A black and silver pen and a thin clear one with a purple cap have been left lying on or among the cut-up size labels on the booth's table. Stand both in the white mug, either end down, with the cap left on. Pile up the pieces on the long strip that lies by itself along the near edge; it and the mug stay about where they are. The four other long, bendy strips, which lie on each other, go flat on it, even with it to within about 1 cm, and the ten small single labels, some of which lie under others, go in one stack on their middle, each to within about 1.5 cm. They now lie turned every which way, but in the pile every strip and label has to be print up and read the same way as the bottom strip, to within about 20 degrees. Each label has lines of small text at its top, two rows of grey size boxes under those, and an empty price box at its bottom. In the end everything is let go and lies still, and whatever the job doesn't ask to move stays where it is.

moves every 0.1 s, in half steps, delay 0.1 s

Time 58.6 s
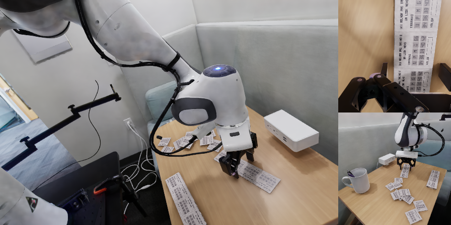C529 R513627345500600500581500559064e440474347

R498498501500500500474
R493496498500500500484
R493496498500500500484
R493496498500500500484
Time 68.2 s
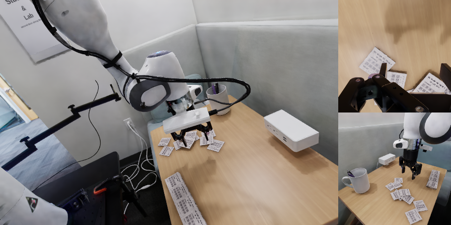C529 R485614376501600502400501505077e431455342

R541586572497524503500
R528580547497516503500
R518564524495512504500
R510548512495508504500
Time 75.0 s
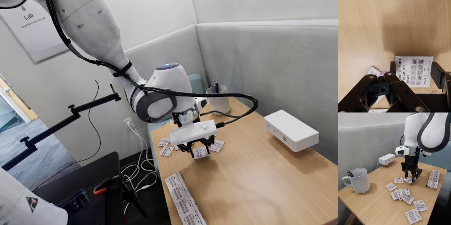C529 R480621361498600499400498495054e435457338

R420462369504464499490
R423462372506462498490
R429464379505464496490
R432468385505466496490
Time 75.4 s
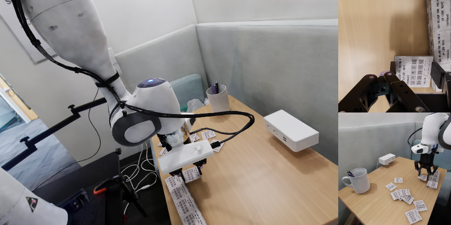C529 R471621342497600498402497480054e437454329

R446480415505472496490
R459490438505478496490
R478498467505486496490
R490504488503492495490
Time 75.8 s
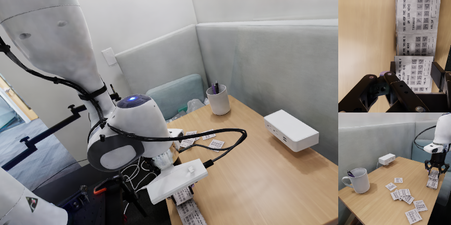C529 R463621327497600499406497467054e439453321

R499504498503494495490
R500504503502496496490
R503498503
R505494503
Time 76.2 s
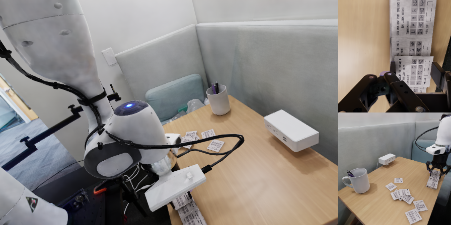C529 R461623327497600499406497466054e440454321

R505492503
R508492504
R508492504
R507492502
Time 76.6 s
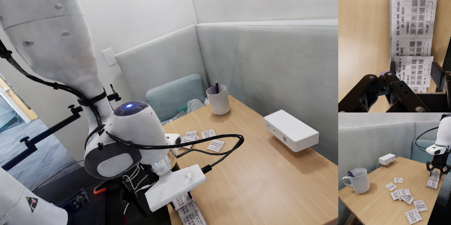C529 R462623327498600500406498465054e440454321

R504492502
R503494503
R500494503
R498494501
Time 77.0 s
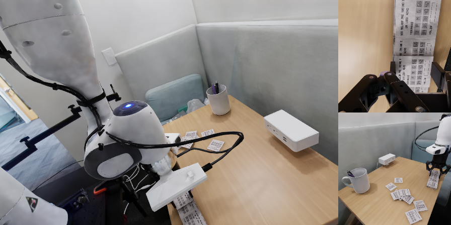C529 R462623327499600500407499464054e440454321

R498494501
R499494498
R499494498
R499496498
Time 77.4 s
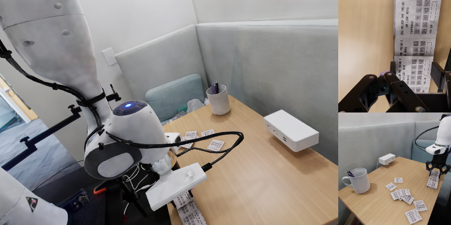C529 R463623327499600500406499465054e440454321

R497496500
R497498500
R497498500
hold
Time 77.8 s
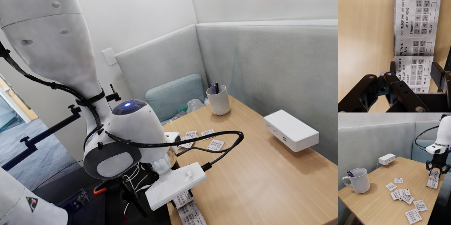C529 R463622327499600500406499465054e440454321

hold
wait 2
R498500501500500500524
R498498501500500500524
R494486515500506500524
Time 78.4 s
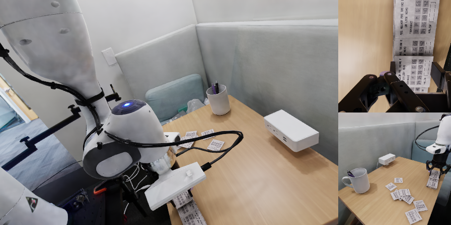C529 R462622327499600500406499465062e439453321

R491474530500512500515
R482464566500526500505
R472458595500538500500
R464466623500548503500
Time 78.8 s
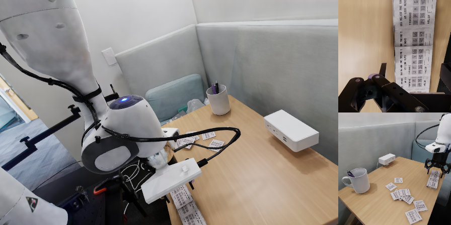C529 R462619332500600500404500472078e436451323

R457478636500552503500
R457488639500556503500
R460498637500558503500
R464504636500558503500
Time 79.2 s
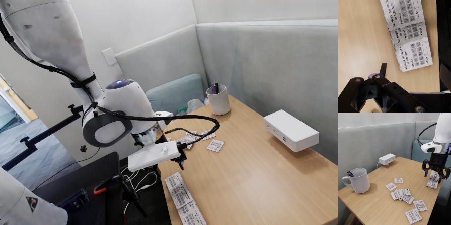C529 R456615351500600500400501497077e428448334

R468508638500558503500
R470526636498558501500
R473544634498558501500
R477564617497552503500
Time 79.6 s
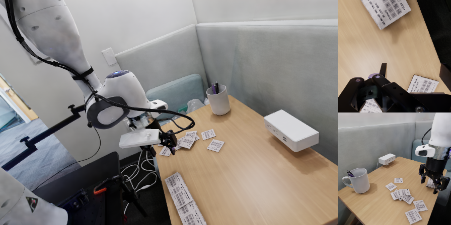C529 R449614375501600502404500529077e418449347

R482578601497546503500
R495580566496534501500
R502576540496524501500
R508562516496514501500
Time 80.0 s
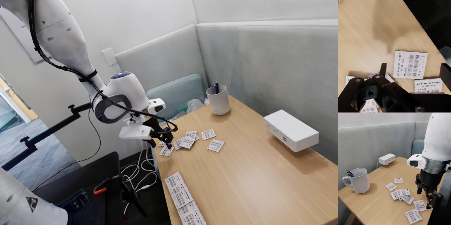C529 R445621388501600501411500545077e415455357

R509548505497510503500
R510534502498506501500
R507526502
R506522501
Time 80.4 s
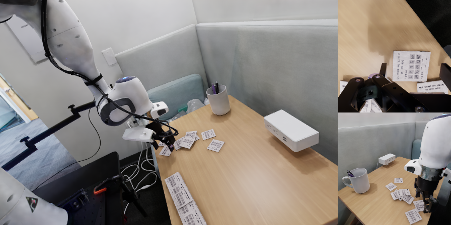C529 R446624389500600500412500547077e415458360

R504520499
R503520497
R502518499
R500514500
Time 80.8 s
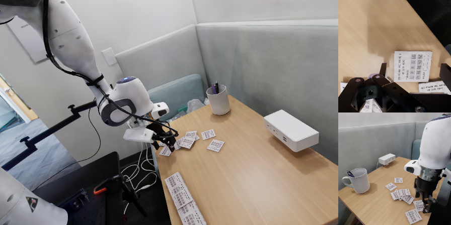C529 R446626389500600500413500549077e416459360

R501508502
R500504503
hold
R497496503
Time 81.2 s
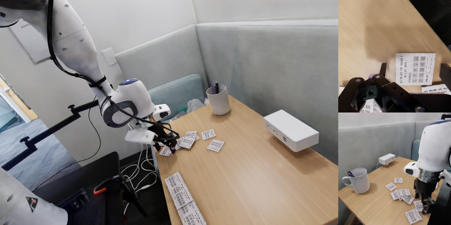C529 R446628388500600500413500550077e416461361

R497496500
R497496500
R499496498
R499496498
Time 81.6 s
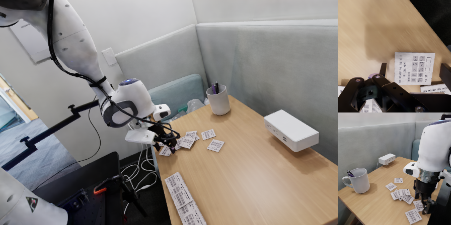C529 R446628389500600500413500549077e417461361

R499496498
R499496498
R499496498
R499496498
R499496498
R499496498
R499496498
R499496498
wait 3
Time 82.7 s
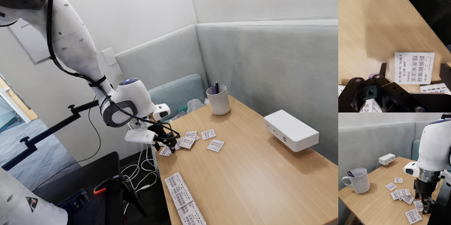C529 R446627389500600500413500549077e417461361

hold
hold
hold
R500502500500500500461
R500502500500500500461
